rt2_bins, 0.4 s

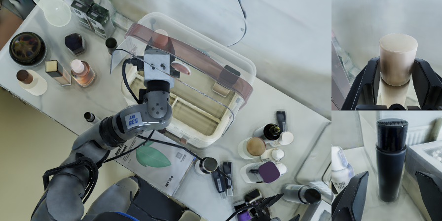R 261 -252 100, 91 -39 -15, -39 -92 1, 53. L 403 186 202, 85 51 -15, 51 -86 1, 32. Camera 164 17 863, 17 11 -98, 54 -84 0

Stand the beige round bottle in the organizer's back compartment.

0 150 117 125 128 128 128 86 128 126 127 128 130 127 108
